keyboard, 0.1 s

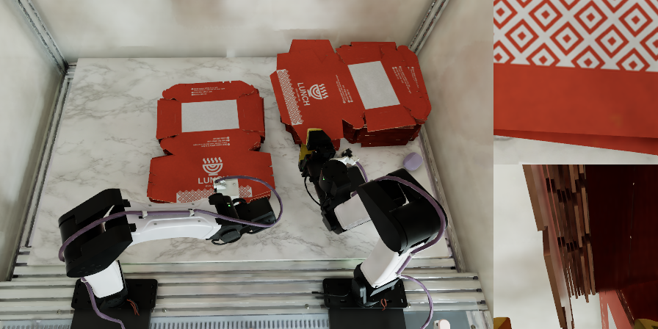R 178 843 516, -19 13 97, -11 98 -15, 53. L -34 908 328, -5 86 50, 99 0 11, 93. Camera 967, 1 89 46, 100 -2 0

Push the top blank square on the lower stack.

R> x1
